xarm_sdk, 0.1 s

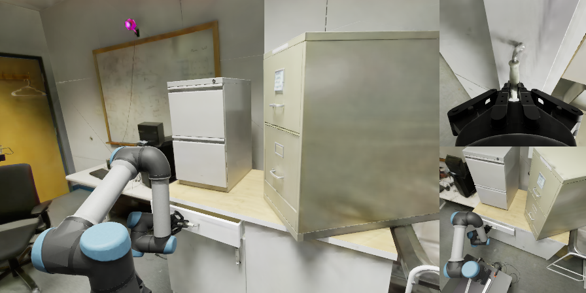R 502 187 -83, 82 -38 -43, 47 2 88, 12. Camera -253 -555 592, 81 53 -24, 54 -84 -5
arm.set_servo_cartesian([501.6, 186.9, -83.3, 116.2, 11.3, 70.3])
arm.set_gripper_position(115)

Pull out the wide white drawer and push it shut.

arm.set_servo_cartesian([486.1, 186.4, -82.4, 115.9, 11.2, 70.0])
arm.set_gripper_position(0)
